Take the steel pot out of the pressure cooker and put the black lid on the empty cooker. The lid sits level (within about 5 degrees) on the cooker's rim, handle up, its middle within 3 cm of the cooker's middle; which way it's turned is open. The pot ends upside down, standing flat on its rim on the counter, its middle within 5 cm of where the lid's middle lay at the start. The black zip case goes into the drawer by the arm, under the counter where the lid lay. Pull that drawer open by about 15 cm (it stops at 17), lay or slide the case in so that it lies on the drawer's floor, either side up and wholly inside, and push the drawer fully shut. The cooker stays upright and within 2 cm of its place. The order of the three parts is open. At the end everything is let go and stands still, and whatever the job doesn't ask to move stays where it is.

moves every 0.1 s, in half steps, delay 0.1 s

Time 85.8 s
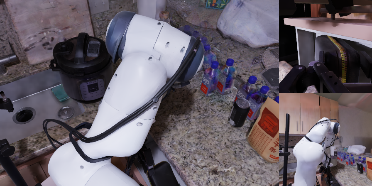C546 R506737370534564431469577556055e505586369

R503516505
R503512505
R503508505
R503506507
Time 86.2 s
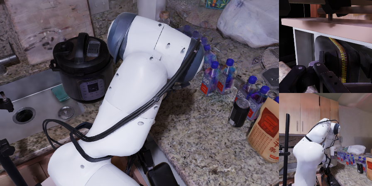C546 R506739370534564431469577556055e505588370

R503506507
R503504505
R502504502
R502504500
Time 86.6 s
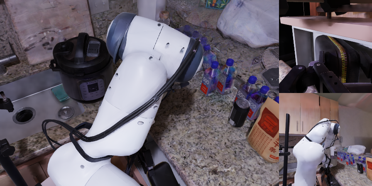C546 R507739371535564432470577557054e505588370

hold
hold
hold
hold
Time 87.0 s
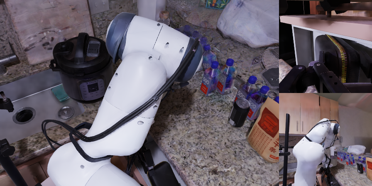C546 R507739371536564432470577557054e504588370

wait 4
R498508498
R498514498
R498518498
R499524496
R499530496500502502514
R499534496500502502507
R499540496499502504527
R499538492498502502520
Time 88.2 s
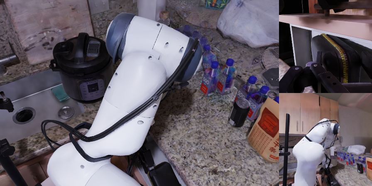C546 R507741371536565433470576558062e504589371

R495526503502500502525
R491516519509500506517
R485498532513500506508
R482482536515500509500
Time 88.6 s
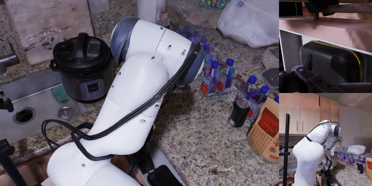C546 R506747371534569436467573561088e506591372

R485450532511500506500
R485422528510500504500
R485400518513498506490
R482390509518496511490
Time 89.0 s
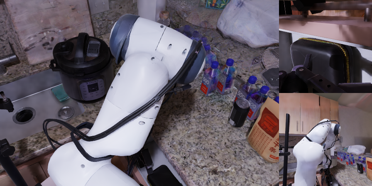C546 R504745377531575441466566566087e506587369

R483382495525494518481
R486380484531494521488
R490378474535492522477
R495378471537492520487
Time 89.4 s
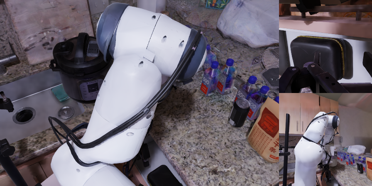C546 R500734381523586455458551575066e500574356

R503404468525492510488
R513430470512492500500
R512456474503494494500
R505474483
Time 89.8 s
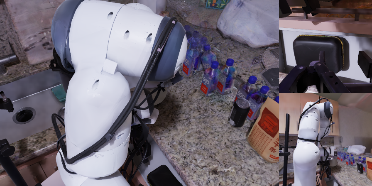C546 R499723379518593468453536581053e488561340

R502484490
R501488492
R501488494
R503490494
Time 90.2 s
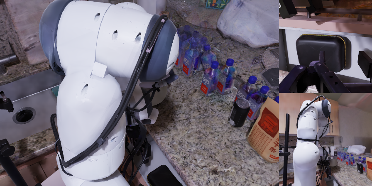C546 R499722378518593469453536580053e485560337

R503492494
R503494496
hold
hold
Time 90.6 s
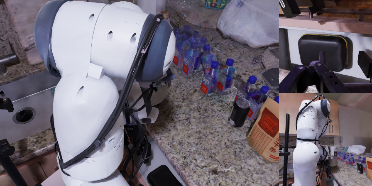C546 R499720377519593468452537580053e483560336

hold
hold
hold
R475518494496504510478
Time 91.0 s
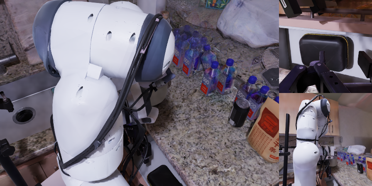C546 R500720377519593468453538580053e483560336

R450534486491508519478
R436544481488510522482
R420556479485512528470
R412564480485512532478
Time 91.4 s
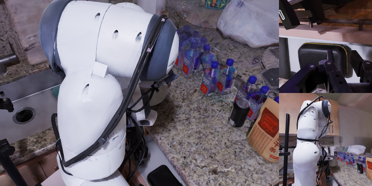C546 R495723374513592464453538580031e486561338

R415562486487512532479
R422570491487512530479
R430578495490510527489
R447590499495510519491
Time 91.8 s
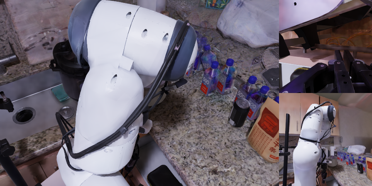C546 R485730370500591458452537579006e495566345

R461598502498508514500
R473604502501506508500
R479606503501504504500
R487594504
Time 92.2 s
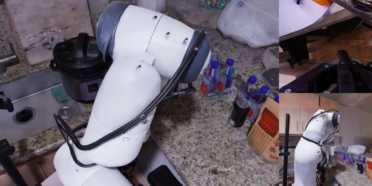C546 R480740369492590457451534580000e503574355

R493582505
R502560511
R512544512499504496500
R520530515499502494500
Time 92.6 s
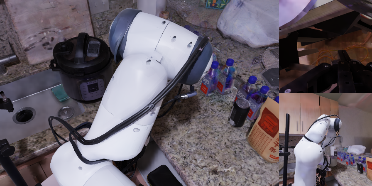C546 R479748370491590456450534580000e507581362

R526524514499502492500
R531522511496500489500
R535520510494498487500
R546520516490498484500
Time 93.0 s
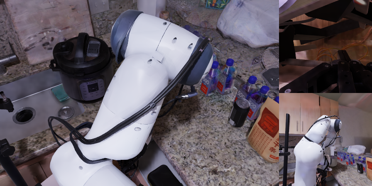C546 R481749373491590457451534580000e508583363

R555520521489498480500
R563520526487498478500
R566522527488498476500
R568522529488498476500
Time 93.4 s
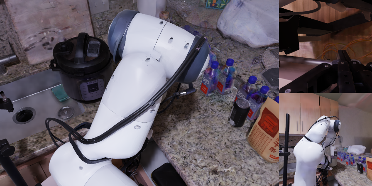C546 R486749375498588452451541577000e506583365

R568524529488496474500
R568524529492496474500
R568526529494494473500
R568526529501492472500
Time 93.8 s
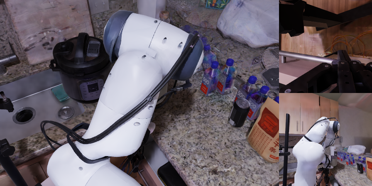C546 R493748379507585448454549574000e503584368

R570528530503490472500
R572528530507488471500
R572528532511486471500
R574528532513484472500
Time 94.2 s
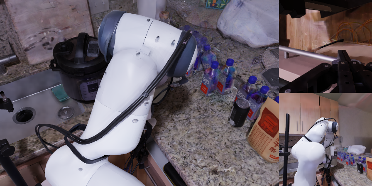C546 R498748383517584449455553572000e500585369

R572526532517484472500
R568526529518484475500
R564526529520484475500
R549526520515490482500
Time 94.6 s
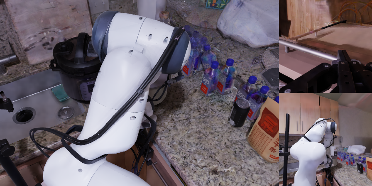C546 R507749388533584456456554571000e497585371

R544524517515490484500
R538524514514490486500
R535524512514492488500
R533524511514492488500
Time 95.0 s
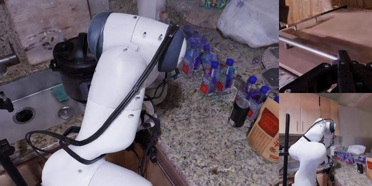C546 R512749390541583463456554572000e494585372

R529522511514492488500
R527522508514492488500
R527522508514490490500
R527522508514490490500
